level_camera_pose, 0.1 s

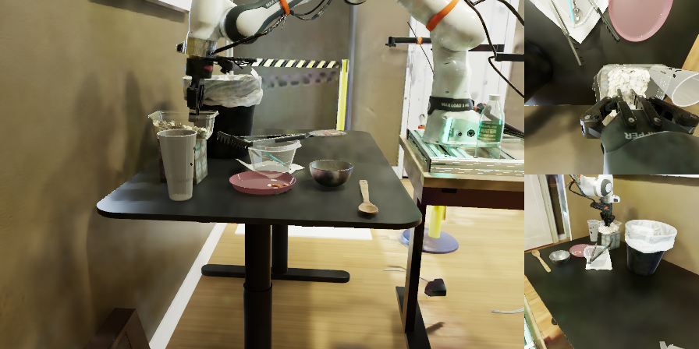R -196 201 1347, -15 99 -2, -8 -4 -100, 25. Camera 388, 0 27 96, 100 0 0
R451550587485599498492496400025

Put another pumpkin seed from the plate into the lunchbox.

R451550587485599498491496401024
